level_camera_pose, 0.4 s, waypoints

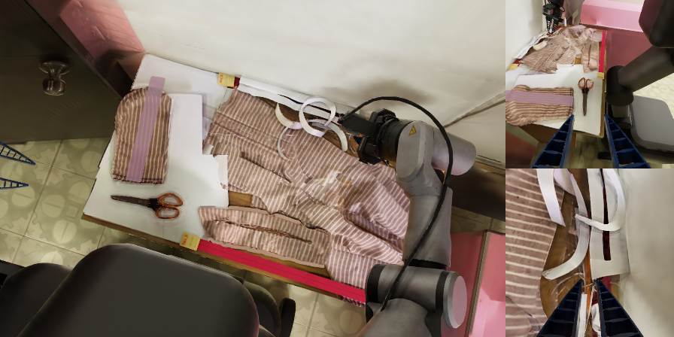R 254 979 249, -26 91 32, 35 -22 91, 18. L -431 789 123, 87 46 -19, -15 -14 -98, 39. Camera 1006, 0 99 16, 100 0 0
R564745312474591532535478591018 L392697281587546481485486402039

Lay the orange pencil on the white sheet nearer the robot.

R563748312474591532535478591017 L392697281587546481485487402040
